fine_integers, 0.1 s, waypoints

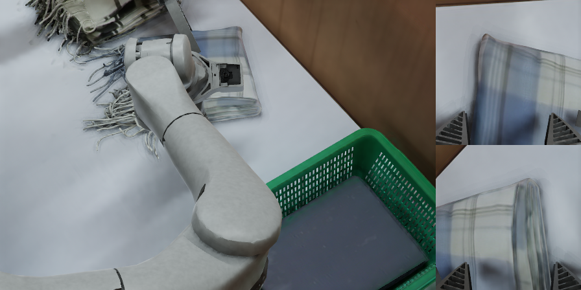R 531 135 47, 37 29 -88, -46 -77 -44, 87. L 587 264 48, 12 -50 -86, -34 -83 44, 86. Camera 141 -482 1079, 29 43 -85, 82 -57 0
53089,13454,4652,-26031,7770,-3935,8673,58698,26390,4825,25935,-4170,2849,8647

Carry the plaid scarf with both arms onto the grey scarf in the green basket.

52939,13541,3684,-26070,7623,-3927,8710,58524,26519,3705,26035,-4102,2708,8673
